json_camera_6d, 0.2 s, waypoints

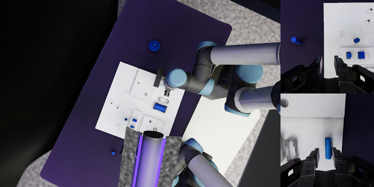R 146 -43 1293, -1 8 100, 30 -95 8, 26. L -48 234 1211, -33 -5 94, 35 -93 7, 24. Camera 1343, 0 -8 -100
{"right": {"position": [0.146, -0.043, 1.293], "rotation": [-0.955, -0.296, 0.017, 0.296, -0.952, 0.078], "gripper": 0.026}, "left": {"position": [-0.048, 0.234, 1.211], "rotation": [-0.875, -0.353, -0.330, 0.350, -0.934, 0.071], "gripper": 0.024}}

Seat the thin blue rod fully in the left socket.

{"right": {"position": [0.149, -0.049, 1.295], "rotation": [-0.956, -0.294, 0.016, 0.295, -0.952, 0.080], "gripper": 0.026}, "left": {"position": [-0.048, 0.234, 1.211], "rotation": [-0.875, -0.353, -0.331, 0.350, -0.934, 0.070], "gripper": 0.024}}
